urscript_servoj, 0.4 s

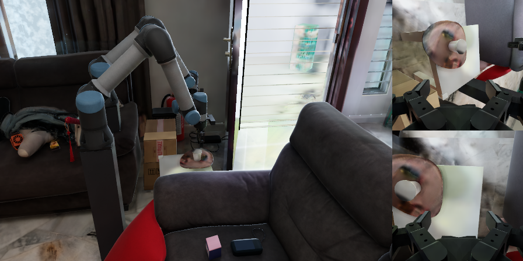R joints -170 -39 109 -160 -91 10, 534 -24 576, 0 -1 -100, 0 -100 1, 84. L joints -167 -35 96 -127 -131 34, 548 352 612, -15 -70 -70, -14 -68 72, 85. Camera 238 -1575 1467, 15 88 -46, 98 -17 0
servoj([-2.9728, -0.6829, 1.9023, -2.7838, -1.5803, 0.1667]) # right
rq_move(3) # right
servoj([-2.9140, -0.6121, 1.6689, -2.2170, -2.2796, 0.5874]) # left
rq_move(0) # left

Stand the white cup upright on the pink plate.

servoj([-3.0000, -0.7239, 1.9338, -2.7846, -1.5808, 0.1392]) # right
rq_move(0) # right
